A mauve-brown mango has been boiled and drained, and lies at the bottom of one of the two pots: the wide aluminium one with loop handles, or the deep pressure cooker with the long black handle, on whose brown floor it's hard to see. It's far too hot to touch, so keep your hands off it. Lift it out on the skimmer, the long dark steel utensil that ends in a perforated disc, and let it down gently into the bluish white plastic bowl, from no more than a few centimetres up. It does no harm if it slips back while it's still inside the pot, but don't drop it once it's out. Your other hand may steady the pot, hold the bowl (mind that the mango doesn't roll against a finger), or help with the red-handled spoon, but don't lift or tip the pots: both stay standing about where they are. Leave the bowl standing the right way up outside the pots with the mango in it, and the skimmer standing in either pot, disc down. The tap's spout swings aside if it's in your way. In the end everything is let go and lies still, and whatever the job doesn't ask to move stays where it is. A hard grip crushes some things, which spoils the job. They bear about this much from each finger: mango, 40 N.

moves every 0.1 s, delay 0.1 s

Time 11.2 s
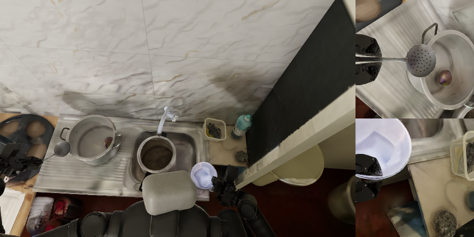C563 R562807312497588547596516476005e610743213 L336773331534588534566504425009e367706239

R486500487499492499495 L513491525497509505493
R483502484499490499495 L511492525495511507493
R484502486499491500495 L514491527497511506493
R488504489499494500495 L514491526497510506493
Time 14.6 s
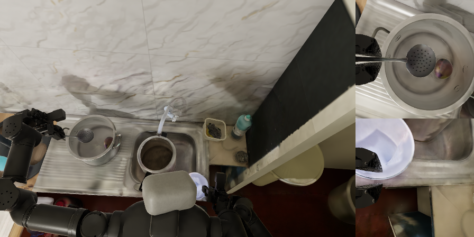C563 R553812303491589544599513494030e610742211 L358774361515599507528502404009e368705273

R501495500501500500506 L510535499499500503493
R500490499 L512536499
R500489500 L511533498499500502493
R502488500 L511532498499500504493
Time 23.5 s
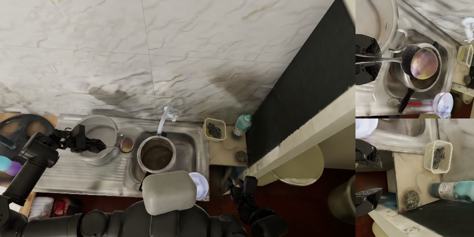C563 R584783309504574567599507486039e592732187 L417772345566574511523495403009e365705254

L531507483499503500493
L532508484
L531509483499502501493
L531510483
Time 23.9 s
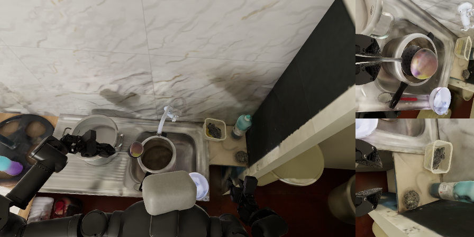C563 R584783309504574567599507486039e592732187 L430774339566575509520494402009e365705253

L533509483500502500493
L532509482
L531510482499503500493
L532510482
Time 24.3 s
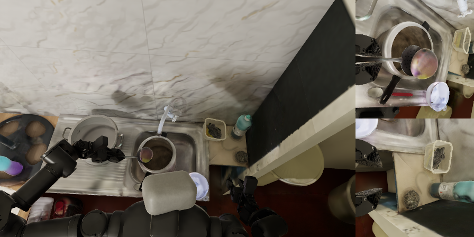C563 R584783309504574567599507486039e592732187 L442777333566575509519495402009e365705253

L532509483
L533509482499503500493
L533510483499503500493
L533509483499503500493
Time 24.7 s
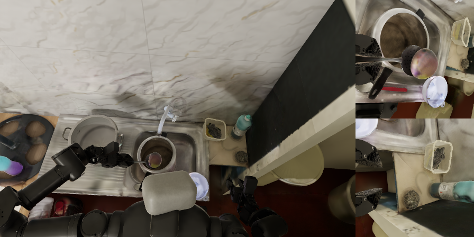C563 R584783309504574567599507486039e592732187 L455780327566575507517495402009e365706257

L533509482
L534509482499503500493
L533509482499503500493
L532509483500503501493
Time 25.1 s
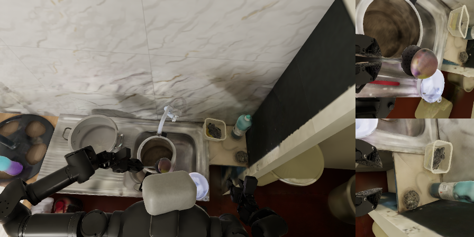C563 R584783309504574567599507486039e592732187 L467783321566575506515495401009e366707264

L533509482500503501493
L533508481499503500493
L533509481499503500493
L533509482499503500493
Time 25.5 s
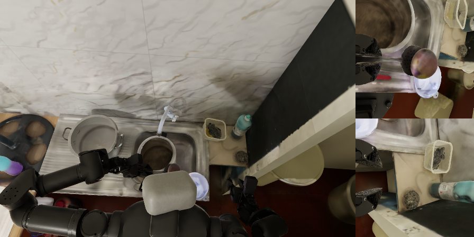C563 R584783309504574567599507486039e592732187 L480786315565576505513495401009e369709275

L533509482499503500493
L532509482500503500493
L533509482500503500493e519502539
L531508482499503500493e520501538
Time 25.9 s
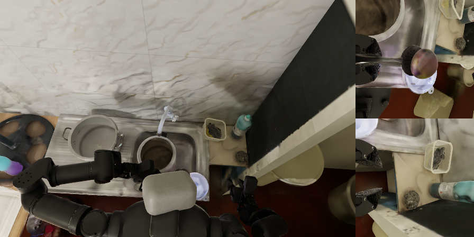C563 R584783309504574567599507486039e592732187 L493789309566575503511495401009e374711287

L518506489
L515505493
L516505493500501500493
L517504491
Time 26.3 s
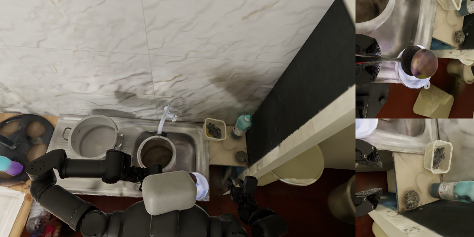C563 R584783309504574567599507486039e592732187 L500791305565576502509495401009e380712297

L513504493
L511503496
L509503496
L508502497500501500493
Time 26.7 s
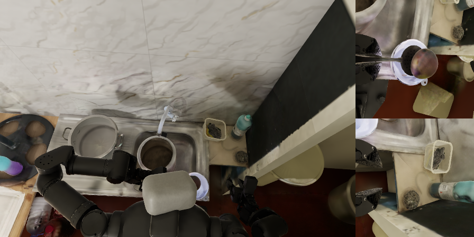C563 R584783309504574567599507486039e592732187 L504792303565576502508495400009e384714301

L507502497
L508502497
L508503497
L505502498
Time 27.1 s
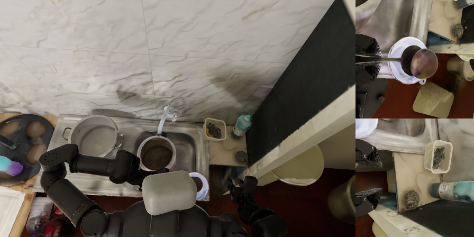C563 R584783309504574567599507486039e592732187 L507793302565576501508495400009e386714304

L502501499
hold
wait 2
L502507501500501502493
L503513503500500504493
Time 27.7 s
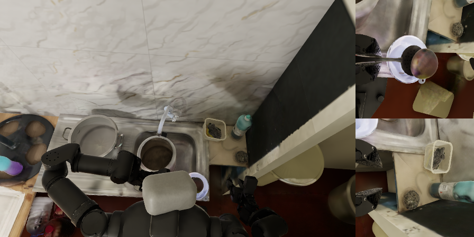C563 R584783309504574567599507486039e592732187 L507793302565576501507495400009e389715306

L503517503500500506493
L503519501500500507493
L505512501500501511493
L506505500499501515493
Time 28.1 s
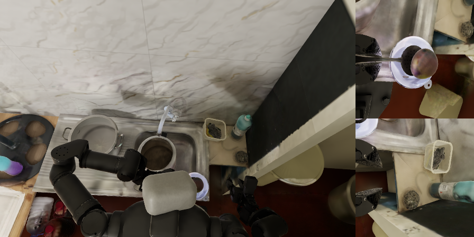C563 R584783309504574567599507486039e592732187 L507800302555584501509495401009e398715313

L510496503501501515493
L510494505501501515493
L509494504501501514493
L508494505501501512493
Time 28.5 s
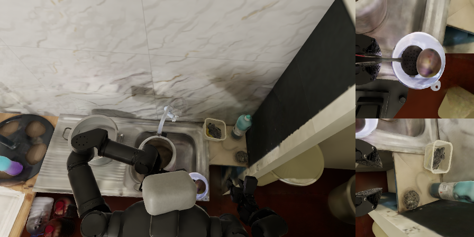C563 R584783309504574567599507486039e592732187 L510799302536593500509496401009e417709324

L506493504501501513493
L505491504500501514493
L506488504501501514493
L506488505501500514493
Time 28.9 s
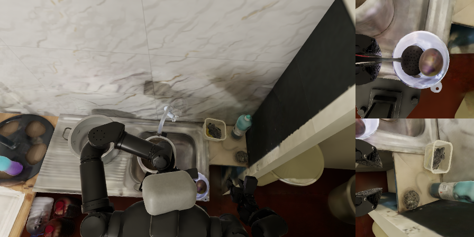C563 R584783309504574567599507486039e592732187 L512795302517598499509497400009e434700327

L499486504501501513493
L493484505501501511493
L486481504501500508493
L483478504501500506493
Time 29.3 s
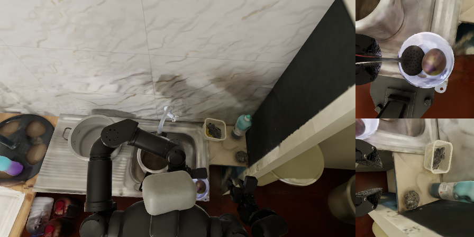C563 R584783309504574567599507486039e592732187 L511788302503600499509499400009e444689327

L479471503501500501493e480483496
L478465502501500497493e466483495
L482467501501500496493
L486472501501500496493
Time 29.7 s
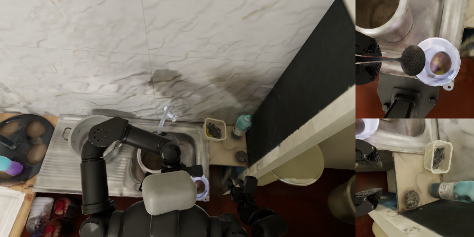C563 R584783309504574567599507486039e592732187 L503776302504600500509499400009e437682325

L491485501
L496495501
hold
hold
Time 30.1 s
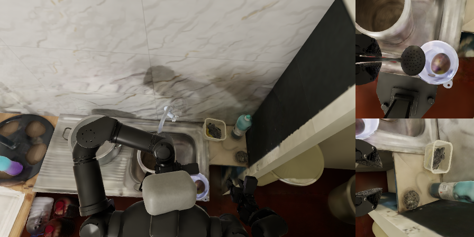C563 R584783309504574567599507486039e592732187 L501772302506600500509499400009e429680323

hold
L490502506500498498493
L482504513501495496493
L475506518502492494493
L472507519502491492493
L472507518502491492493
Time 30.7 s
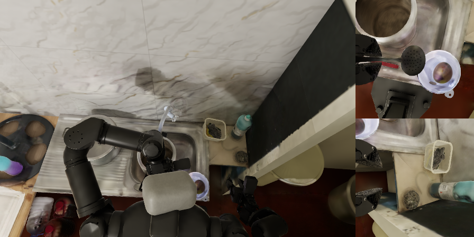C563 R584783309504574567599507486039e592732187 L493774310514599504518502402009e416685320

L472507518501491492493
L472508519501491492493
L474508519502491493493e457517473
L474508518502491493493e460516469
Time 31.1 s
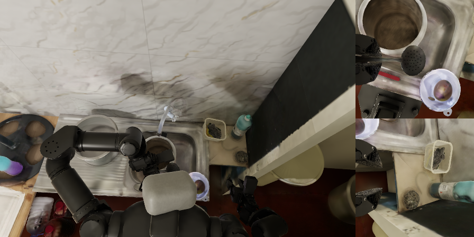C563 R584783309504574567599507486039e592732187 L482777318524597509530501405009e396694312

L473509520502490492493
L475509519501491492493
L475509518501491492493
L474509521502490492493
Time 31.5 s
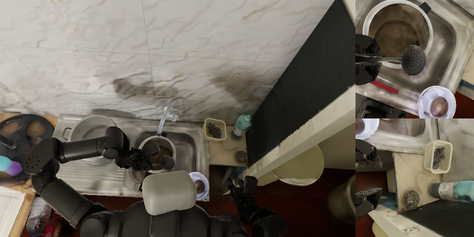C563 R584783309504574567599507486039e592732187 L473780327534593515541500409009e382700299

L477508518502490493493
L480513517502491493493
L481519519502491492493
L481520516500492494493
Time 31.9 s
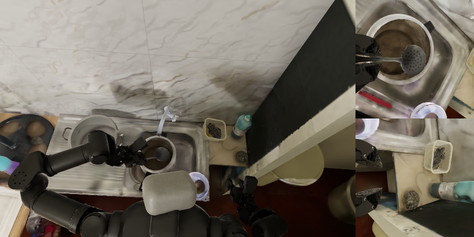C563 R584783309504574567599507486039e592732187 L464785337542587524553498415009e373706287

L491527509499495497493
L500534508500497498493
L503538503
L505538501497500501493
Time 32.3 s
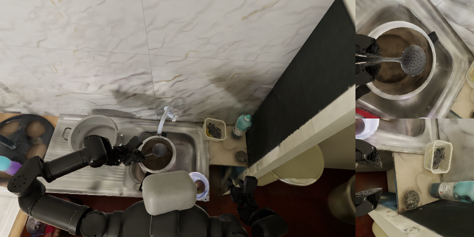C563 R584783309504574567599507486039e592732187 L464795341543586527556497418009e373709285

L508538502497500502493
L508534502
L508534502497500503493
L509536504497500504493
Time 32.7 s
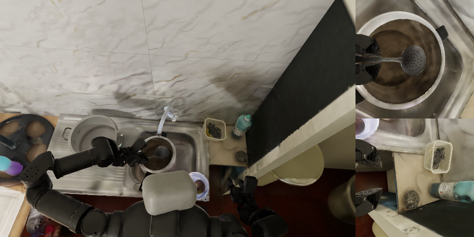C563 R584783309504574567599507486039e592732187 L466808342541588524557496418009e377714292

L510529504497500504493
L509530503496500506493e523506530
L510531505495500508493e529505535
L506523504496501507493
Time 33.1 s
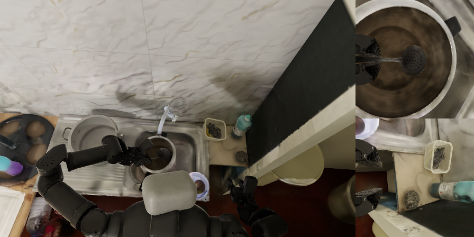C563 R584783309504574567599507486039e592732187 L471821344534592520558496418009e385717302

L505518504496501506493
L505518504496500506493
L506518504497500506493
L503513501498500504493
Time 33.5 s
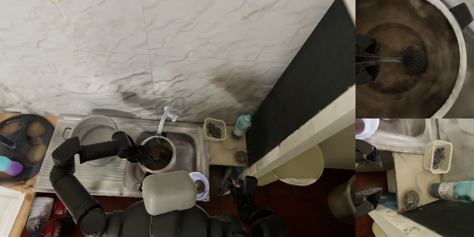C563 R584783309504574567599507486039e592732187 L473827346526595515557497418009e393719310

L502511500
L501511500
L500511500
L500509499
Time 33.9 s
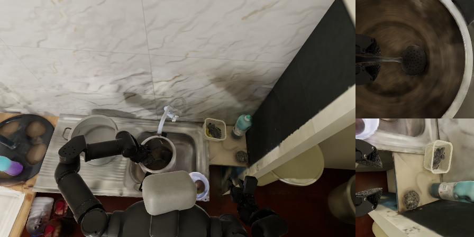C563 R584783309504574567599507486039e592732187 L474831346525596515558497418009e397721312

L501508499
L501509499
L501509500
L500507499
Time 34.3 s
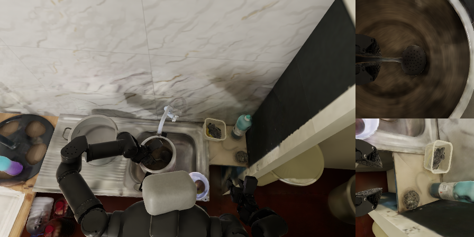C563 R584783309504574567599507486039e592732187 L474833347525596515558498418009e398722312

L500504499
L500503499
L500503499
L499502499
L499502498
L499502498
L499502499
hold
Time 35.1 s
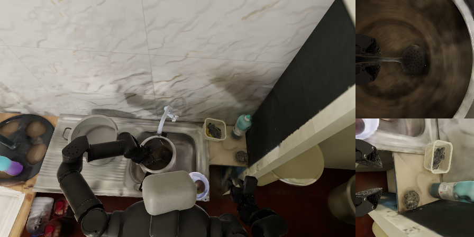C563 R584783309504574567599507486039e592732187 L474834347525596515558497418009e398723312

hold
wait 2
L500500500500500499519
L500499500500500499519
L500497500500500500517
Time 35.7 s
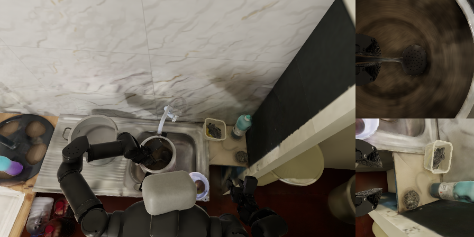C563 R584783309504574567599507486039e592732187 L474835346525596514557497418020e398723312

L500495501500500500507
L502484503501500499505
L503474504
L502462505503500497507
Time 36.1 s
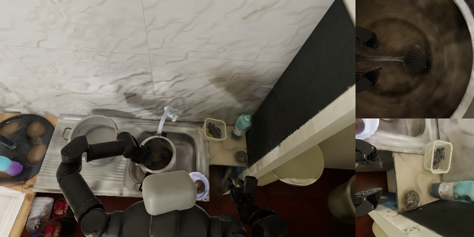C563 R584783309504574567599507486039e592732187 L474830346525596514557497418028e396720311

L501455504505500494506
L497452500508500489509
L494453497511500486506
L486454491511500486507
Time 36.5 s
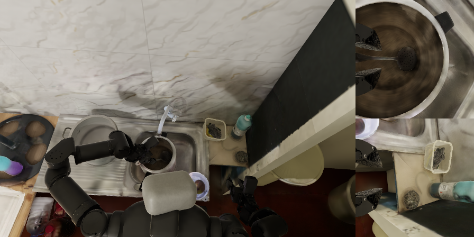C563 R584783309504574567599507486039e592732187 L473813346538590523557498418036e385714301

L482453486510500486505
L479456486508499488505
L478461485507499490500
L487477493505499495500
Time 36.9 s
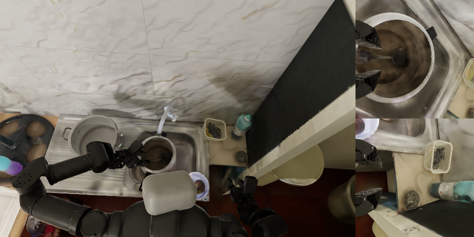C563 R584783309504574567599507486039e592732187 L466796340552579532556497417042e371710281

L495491498
L501497501
L501497501
L501497502
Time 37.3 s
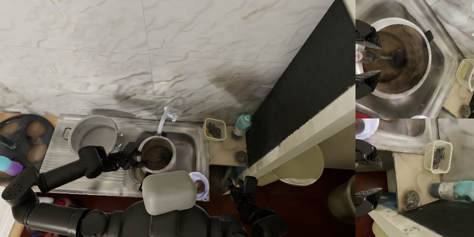C563 R584783309504574567599507486039e592732187 L464795339553578534556498417042e368709274

L501498502
L500499501
hold
hold
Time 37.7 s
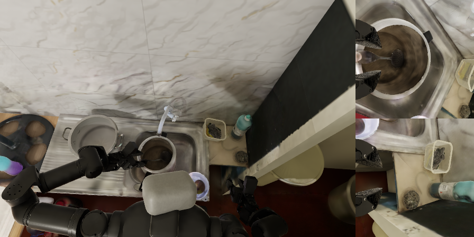C563 R584783309504574567599507486039e592732187 L464794340553578534556498418042e368709274

hold
hold
hold
hold
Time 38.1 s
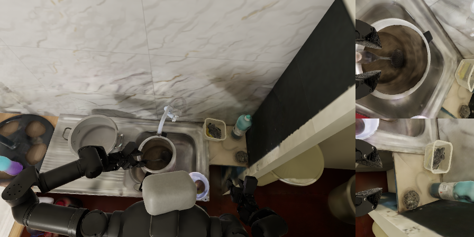C563 R584783309504574567599507486039e592732187 L465794340553578534556498417042e368709274

hold
hold
hold
hold
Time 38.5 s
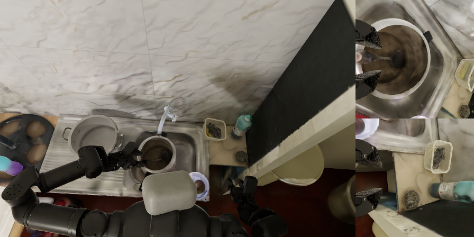C563 R584783309504574567599507486039e592732187 L465794340553578534556498417042e368709274

hold
hold
hold
hold
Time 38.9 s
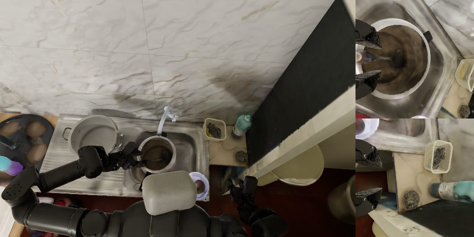C563 R584783309504574567599507486039e592732187 L465794340553578534556498417042e368709274

done
